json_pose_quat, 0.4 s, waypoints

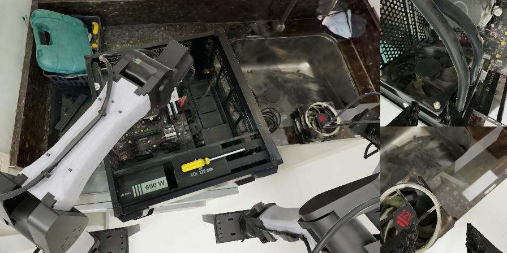R 235 -577 169, 53 -40 -75, -65 -76 -5, 43. L 351 72 214, 45 36 -82, -84 -14 -52, 27. Camera 60 -2 739, 34 -12 -93, -13 -99 8
{"right": {"position": [0.235, -0.577, 0.169], "rotation": [0.100, 0.874, -0.332, 0.339], "gripper": 0.043}, "left": {"position": [0.351, 0.072, 0.214], "rotation": [0.292, -0.751, 0.588, -0.068], "gripper": 0.027}}

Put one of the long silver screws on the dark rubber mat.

{"left": {"position": [0.359, 0.105, 0.187], "rotation": [0.292, -0.753, 0.586, -0.066], "gripper": 0.028}}
